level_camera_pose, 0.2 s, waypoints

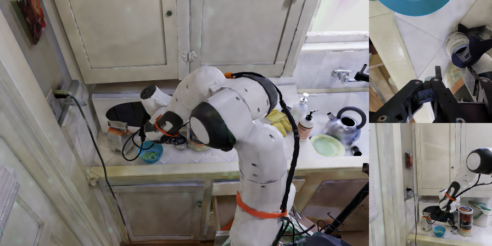R -32 971 803, 29 95 13, 17 -19 97, 38. Camera 1077, 0 73 68, 100 0 0
R492743451529595513517481597038

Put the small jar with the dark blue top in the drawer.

R492743453529595514516481597077
